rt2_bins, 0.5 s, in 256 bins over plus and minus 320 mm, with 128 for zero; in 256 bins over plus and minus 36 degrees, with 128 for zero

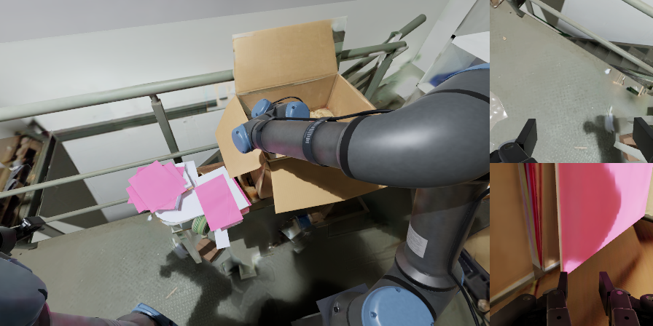R 507 -428 171, -30 -70 -65, -2 -68 74, 32. L 458 542 191, 42 18 -89, 55 -83 9, 88. Camera 69 0 842, 58 -18 -80, -29 -96 0

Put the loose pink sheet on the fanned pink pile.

0 129 145 164 128 127 132 138 128 128 128 128 128 128 0
